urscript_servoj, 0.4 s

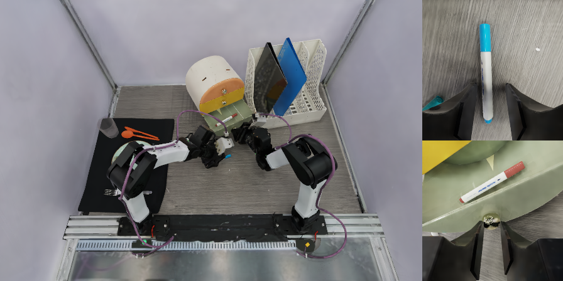R joints 27 107 36 57 2 30, 406 -78 64, 87 42 -24, 27 -83 -49, 22. L joints -40 103 57 -10 20 27, 279 17 19, 18 -60 -78, -95 -30 1, 37. Camera -160 8 963, 50 3 -87, 0 -100 -3
servoj([0.4757, 1.8719, 0.6335, 0.9939, 0.0353, 0.5271]) # right
rq_move(190) # right
servoj([-0.6959, 1.7942, 0.9896, -0.1709, 0.3430, 0.4660]) # left
rq_move(148) # left

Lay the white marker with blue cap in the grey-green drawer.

rq_move(255) # right
servoj([-0.6987, 1.8337, 1.0222, -0.1665, 0.3362, 0.4448]) # left
rq_move(144) # left
